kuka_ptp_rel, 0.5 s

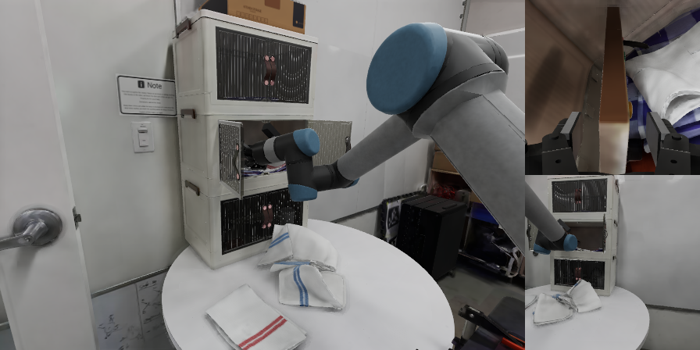R joints -190 -44 82 -199 -66 36, 888 84 384, 92 26 -28, 1 -75 -66, 45. Camera 130 501 538, 80 -55 -23, -57 -82 1

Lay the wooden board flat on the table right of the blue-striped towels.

PTP_REL {A1 0.18, A2 0.53, A3 -0.95, A4 0.40, A5 -0.17, A6 0.06}
